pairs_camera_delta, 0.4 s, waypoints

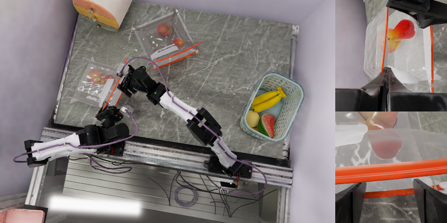R -205 -136 1326, -82 -26 51, 41 -89 20, 68. L -262 -34 1219, 2 -85 52, 65 41 64, 1. Camera 1371, 0 -20 -98

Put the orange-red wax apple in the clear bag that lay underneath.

R: position x=-3 y=-2 z=-13 rotation rx=+0.9 ry=-1.4 rz=+0.0 grip=-1 | L: position x=-2 y=+1 z=+0 rotation rx=-0.5 ry=-1.4 rz=+0.5 grip=-1
